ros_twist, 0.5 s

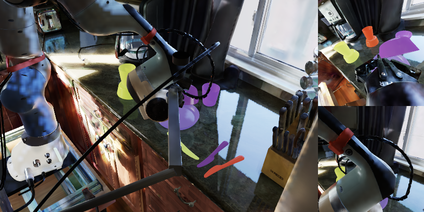R 449 -178 113, 64 61 -47, 54 -79 -29, 5. Camera -147 -859 746, 50 62 -60, 78 -62 0

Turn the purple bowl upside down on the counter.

twist: {linear: {x: 0.082, y: -0.086, z: -0.004}, angular: {x: 0.12, y: -0.04, z: -0.17}}
gripper: {position: 0.000}
